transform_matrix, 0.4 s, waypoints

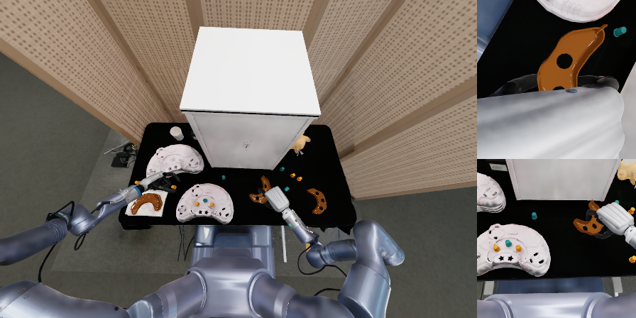R 311 -164 144, 6 44 -89, 85 45 28, 48, tips 5 97 118, -7 137 140, -14 88 86, -30 82 72, -47 87 67. L 355 263 220, -20 -91 -36, 82 5 -57, 59, tips -14 98 125, -6 145 141, 8 84 88, 24 83 75, 41 91 65. Camera 222 -24 901, 37 -1 -93, 0 -100 2
right matrix: -0.525 0.849 0.058 0.311 0.775 0.449 0.445 -0.164 0.351 0.279 -0.894 0.144; gripper: 0.048; thumb: 0.005 0.097 0.118; index: -0.007 0.137 0.140; middle: -0.014 0.088 0.086; ring: -0.030 0.082 0.072; little: -0.047 0.087 0.067
left matrix: -0.538 0.818 -0.203 0.355 0.414 0.047 -0.909 0.263 -0.734 -0.573 -0.364 0.220; gripper: 0.059; thumb: -0.014 0.098 0.125; index: -0.006 0.145 0.141; middle: 0.008 0.084 0.088; ring: 0.024 0.083 0.075; little: 0.041 0.091 0.065

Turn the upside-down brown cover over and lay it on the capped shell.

right matrix: -0.707 0.706 0.046 0.308 0.486 0.438 0.756 -0.086 0.514 0.557 -0.653 0.228; gripper: 0.000; thumb: 0.005 0.096 0.118
left matrix: -0.667 0.680 -0.304 0.383 0.155 -0.272 -0.950 0.109 -0.729 -0.680 0.076 0.223; gripper: 0.065; thumb: -0.014 0.099 0.125
